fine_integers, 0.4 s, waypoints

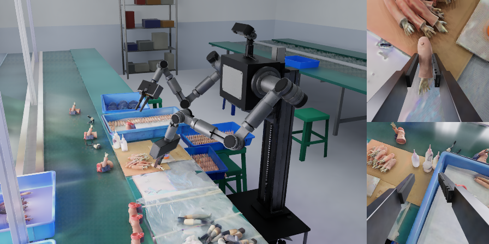R 499 -382 211, 58 24 -78, 40 -92 2, 37. L 507 24 37, 22 -37 -90, -85 -53 2, 19. Camera 943 1614 869, -32 -88 -34, -94 34 0
49864,-38184,21149,-27956,-5873,-9939,3700,50671,2368,3727,25105,-13788,5515,1943

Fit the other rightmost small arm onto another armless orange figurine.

49883,-38439,21056,-27890,-5933,-9955,3537,49846,1712,3762,27262,-10209,6003,0
